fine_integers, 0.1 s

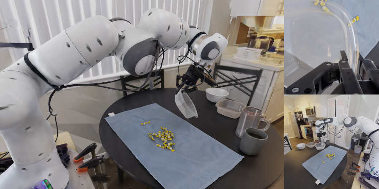R 686 86 206, -37 35 -86, -63 59 50, 17. Camera 48 -506 579, 51 76 -41, 83 -56 0
68551,8615,20597,11266,-26153,-7084,1698

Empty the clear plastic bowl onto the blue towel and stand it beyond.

71499,10591,18538,13115,-26236,-4971,20
